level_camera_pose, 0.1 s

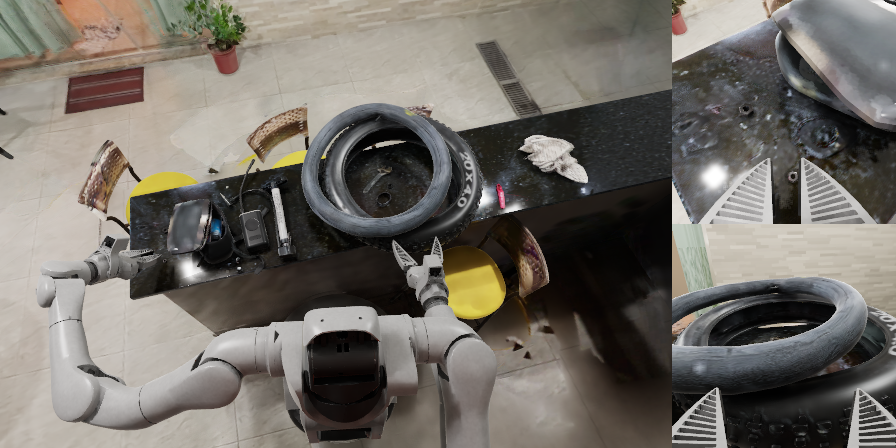R 238 1083 493, -7 39 92, 100 0 8, 118. L -602 1166 487, 26 81 52, 91 -1 -42, 25. Camera 1231, 0 89 46, 100 1 0
R559771373493539592600500508118 L349791372526581552591499458025

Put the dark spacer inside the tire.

L350793371526582551590499456026
